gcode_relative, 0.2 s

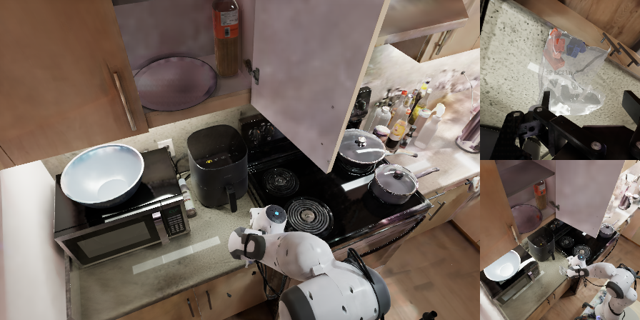R 482 -45 125, 24 14 -96, -47 88 1, 88. Camera -36 240 1279, 62 -29 -73, -42 -91 1

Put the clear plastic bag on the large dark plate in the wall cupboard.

G91 G1 X0.2 Y-0.1 Z-1.7 A-0.1 B0.0 C0.1 S88.4
